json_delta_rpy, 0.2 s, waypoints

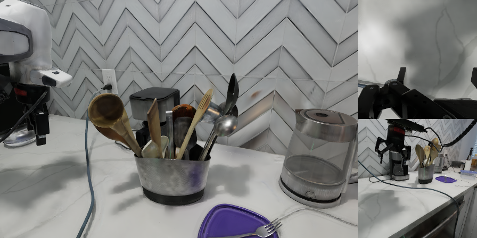R 436 209 179, -12 19 -97, 21 96 16, 87. Camera 224 -418 436, 78 50 -38, 54 -84 -2

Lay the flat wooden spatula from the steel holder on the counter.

{"arm": {"position": {"x": 6.6, "y": -35.7, "z": 54.0}, "rotation": {"roll": -2.5, "pitch": -4.2, "yaw": -6.9}}}
